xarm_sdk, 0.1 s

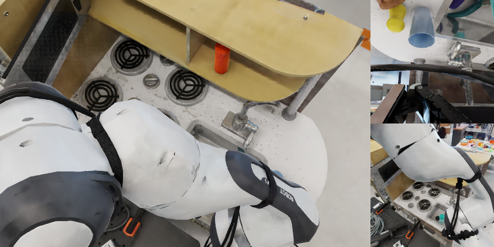R 548 -314 149, 66 27 -71, -37 93 1, 71. Camera 287 -270 1078, 29 19 -94, 56 -83 0
arm.set_servo_cartesian([547.8, -314.5, 149.3, 179.2, 45.1, -159.0])
arm.set_gripper_position(688)

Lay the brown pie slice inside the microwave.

arm.set_servo_cartesian([547.0, -347.4, 120.3, 180.1, 44.7, -157.9])
arm.set_gripper_position(748)
